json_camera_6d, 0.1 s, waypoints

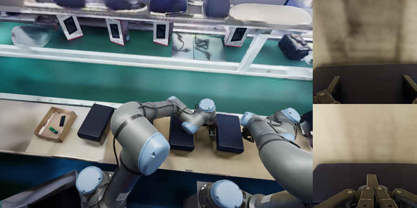R 516 198 1015, -39 48 79, -17 81 -57, 0. L 357 185 1041, 34 59 73, 15 -81 57, 88. Camera 1022, 2 -57 -82
{"right": {"position": [0.516, 0.198, 1.015], "rotation": [0.906, 0.354, 0.231, -0.170, 0.806, -0.568], "gripper": 0.000}, "left": {"position": [0.357, 0.185, 1.041], "rotation": [-0.927, 0.085, 0.366, 0.153, -0.806, 0.572], "gripper": 0.088}}

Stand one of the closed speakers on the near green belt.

{"right": {"position": [0.517, 0.181, 0.993], "rotation": [0.906, 0.353, 0.235, -0.165, 0.804, -0.571], "gripper": 0.000}, "left": {"position": [0.360, 0.167, 1.015], "rotation": [-0.921, 0.083, 0.380, 0.161, -0.808, 0.566], "gripper": 0.088}}
